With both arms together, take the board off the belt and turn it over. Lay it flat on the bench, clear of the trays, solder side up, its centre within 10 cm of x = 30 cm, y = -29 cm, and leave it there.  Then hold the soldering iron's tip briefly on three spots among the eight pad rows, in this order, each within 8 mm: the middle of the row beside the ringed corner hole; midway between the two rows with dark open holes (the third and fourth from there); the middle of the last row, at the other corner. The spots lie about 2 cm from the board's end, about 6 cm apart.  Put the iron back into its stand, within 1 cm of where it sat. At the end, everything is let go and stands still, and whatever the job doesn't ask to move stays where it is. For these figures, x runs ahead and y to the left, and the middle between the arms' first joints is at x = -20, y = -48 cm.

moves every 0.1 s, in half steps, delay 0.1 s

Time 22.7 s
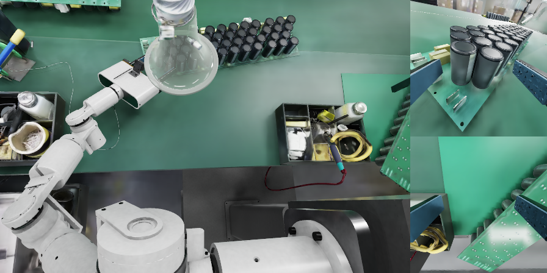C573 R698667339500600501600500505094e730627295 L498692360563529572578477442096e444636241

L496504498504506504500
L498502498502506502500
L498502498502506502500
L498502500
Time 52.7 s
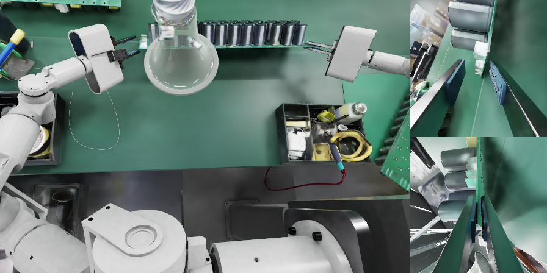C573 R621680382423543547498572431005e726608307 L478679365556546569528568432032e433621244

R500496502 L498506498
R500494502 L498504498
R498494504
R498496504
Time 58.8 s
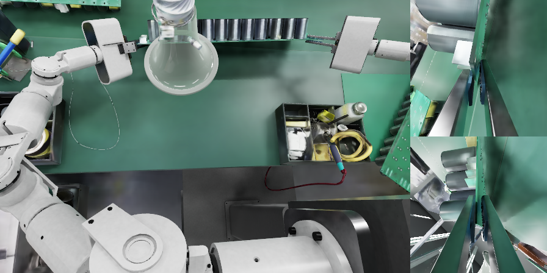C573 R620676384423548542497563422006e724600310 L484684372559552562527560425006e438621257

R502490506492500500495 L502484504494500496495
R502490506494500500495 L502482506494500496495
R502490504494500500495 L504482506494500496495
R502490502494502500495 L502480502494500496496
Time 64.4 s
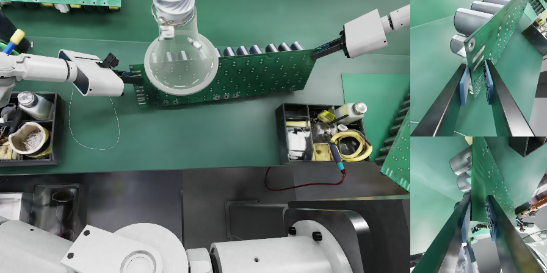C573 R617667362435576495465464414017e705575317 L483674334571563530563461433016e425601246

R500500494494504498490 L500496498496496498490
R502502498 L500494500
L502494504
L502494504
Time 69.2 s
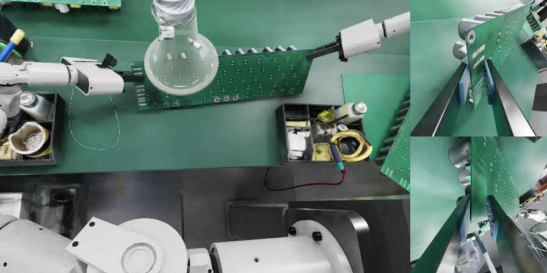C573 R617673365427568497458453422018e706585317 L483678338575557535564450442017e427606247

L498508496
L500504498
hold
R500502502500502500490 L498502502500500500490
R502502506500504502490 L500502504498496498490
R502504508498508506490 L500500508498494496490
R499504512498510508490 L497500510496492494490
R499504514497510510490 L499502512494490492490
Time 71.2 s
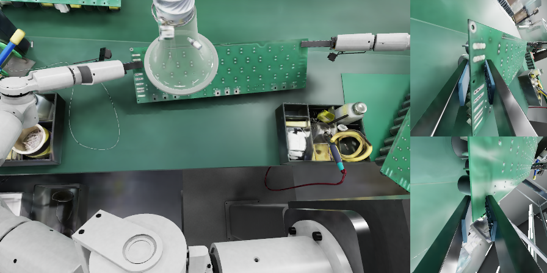C573 R615677379415548523448430451016e714601313 L481680350572547552565429473018e430612247

R499514514496512506490 L499506514494490496490
R499514514496510504490 L499508514494490496490
R497514512496510502490 L499510514492492494490
R497516512496512502490 L499508514492492494490
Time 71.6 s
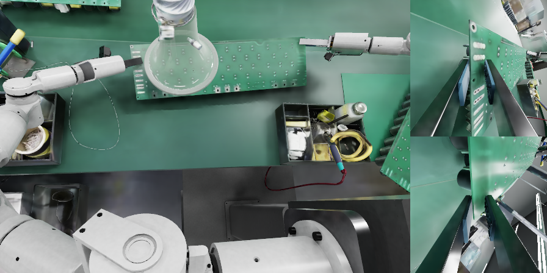C573 R616680383416546530446425462015e713604312 L480682354569547555564425484018e431613248

R499516512496512502490 L501508514492492496490
R499516512496510502490 L501510514492492496490
R497516510496508502490 L499510512492492494490
R498518508494506500490 L499510512494492494490
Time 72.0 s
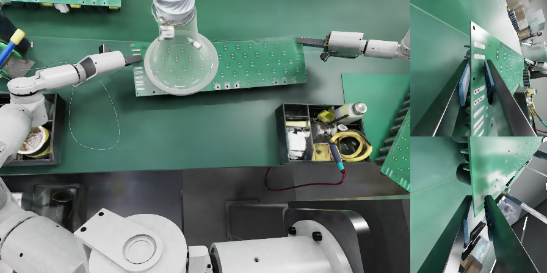C573 R616683386418545536444422473014e712606312 L479684357567547557561421494017e432615250

R498518508494506500490 L501510512494492496490
R498514506496504498490 L501508510494494498490
R498512504498504498490 L502508508496496498490
R498510504498502498490 L502506506498496498490
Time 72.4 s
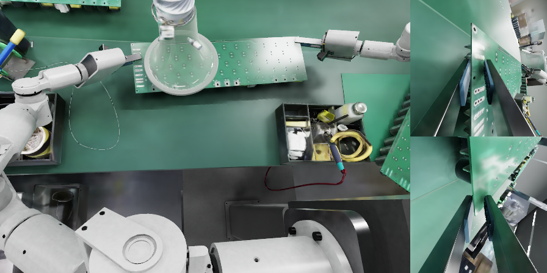C573 R615686388421547538443419483013e709607312 L479687359565548559557418503016e433616252

R498510502500500498490 L502506504498498500490
R498508500500500498490 L502506504498498500490
R498508502500500498490 L502504504498498500490
R498508502502500498490 L502504502498498500490
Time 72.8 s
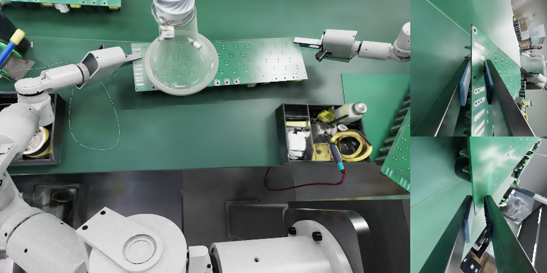C573 R615688389422549539443419489013e707607312 L478688360564548560555417508016e434616252

R498508502502500496490 L502504502498498500490
R498506500502498496490 L502506502
R500500500500500500490 L500500500
R500500500 L500500500500500500490
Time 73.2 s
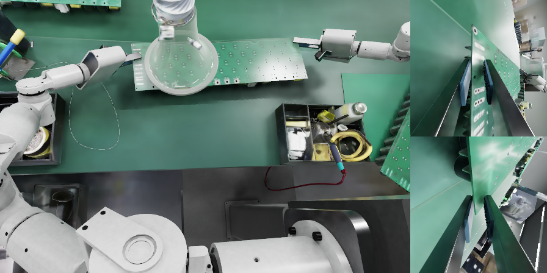C573 R616689389423550540443418492013e706607312 L478689361563549560554417510016e434616252

R482496501 L500502500
R500496492 L500500498
R484490501508496498490
R494500500506496496490
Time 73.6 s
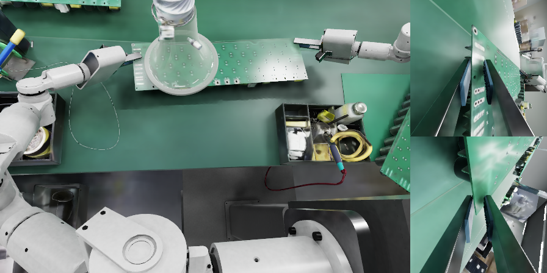C573 R616689389423550540444418494012e707607312 L478689361563549560554417510016e434616253

R500500498504496496490
R498500498504496498490
R498500498504496498490
R500502500506498498490
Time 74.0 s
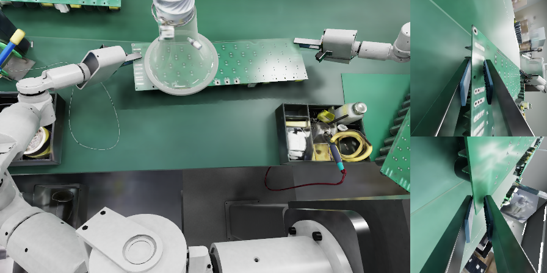C573 R616689389423550539443418494012e707607312 L478689361563549560554417510016e434616253

hold
hold
hold
hold
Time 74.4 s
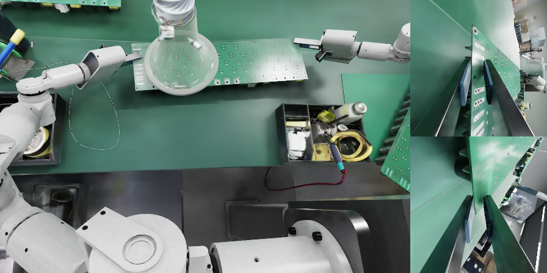C573 R616689389423550540443418492012e708607312 L478689361563549560554417510016e434616253

R498502498500498498529 L500500500500500500526
R496504498500498498529 L502500502500498500526
R496506498500500498521 L502500502498498500519
R496510498500500498508 L502502500498500500505
R498510498 L504502500
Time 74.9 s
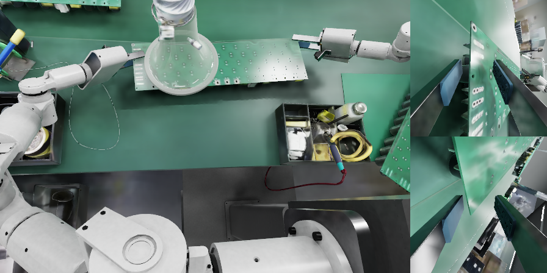C573 R614688390423549540443418491040e707607312 L480689361563549560554417511041e434616253

R496508496 L502500502
R498508496 L502500502
R498506498
hold
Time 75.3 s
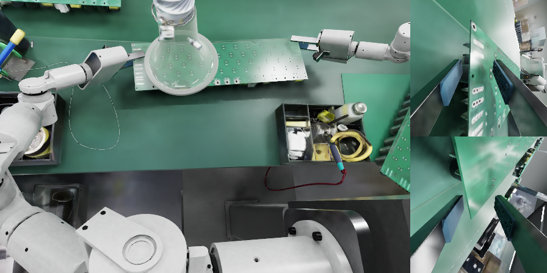C573 R614689389423549540443418491040e706607312 L480689361564549560554417511041e434616253

hold
R504500496 L498500500
R506498496 L496498498
R514494495 L490492491
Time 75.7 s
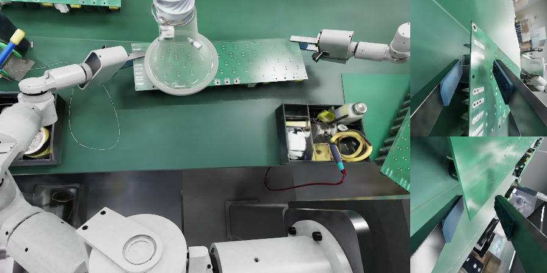C573 R613689388423549540443418491040e706607312 L480689361563549560554417511041e434616253

R521490489 L487488485
R518490493 L485490487
R527482490 L479480481
R537470482 L470468472
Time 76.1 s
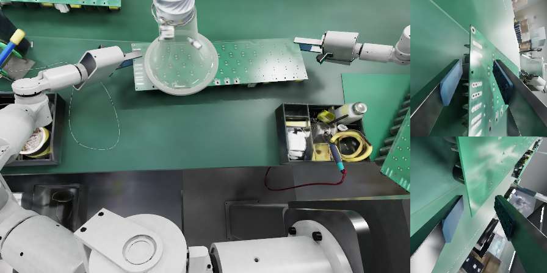C573 R616687386422549540443418491040e712604312 L477686358563549560554417510041e431614250

R537462492 L480462469500500498500
R528456502 L496458466500500494500
R534444504 L501454446499498490500
R544434503 L502452428495498486500
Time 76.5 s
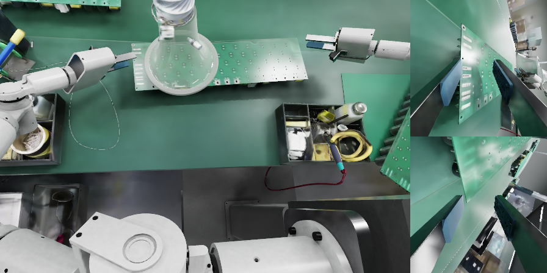C573 R623678384422549539443418491040e721596312 L475677351565547560552415510041e427608242

R536452504 L499474444495498490500
R522474503 L498494466496496494500
R516480501 L500500472496498494500
R514482501 L500500472496498494500
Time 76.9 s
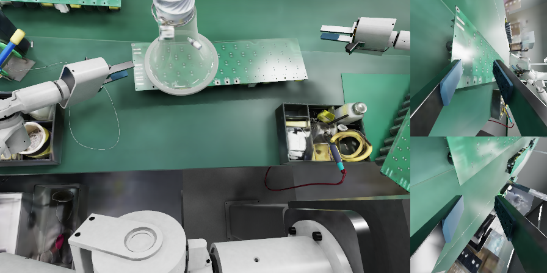C573 R629668385423549540443418490040e727587312 L475672340568544559545412514041e423603232

R514480503 L500500472498498496500
R514480501 L502500472498498496500
R514482501 L501500476496498494500
R508492502 L499500476496498494500
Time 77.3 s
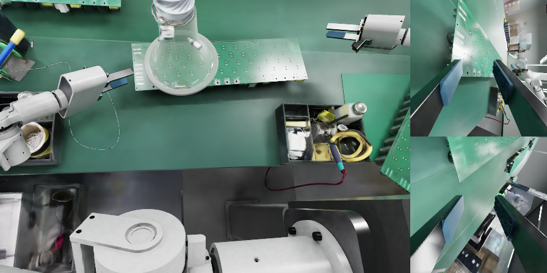C573 R632664385423549540443418491040e730584311 L475672334568542560541410516041e422602228

L498500472496496494500
L498500472494496494500
L500502472494498494500
L500500472496498494500
